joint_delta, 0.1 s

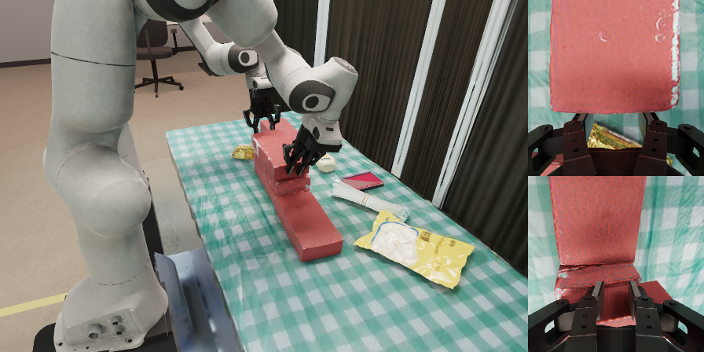R joints 23 15 -4 -123 24 127 51, 482 -28 141, -23 24 -94, -97 3 25, 25. L joints -12 4 14 -140 -24 142 67, 483 229 146, 2 -24 -97, -100 2 -3, 45. Camera 98 -792 654, 30 79 -53, 94 -35 0

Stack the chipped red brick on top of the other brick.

R506535513536521497509501 L502549492532463491526500
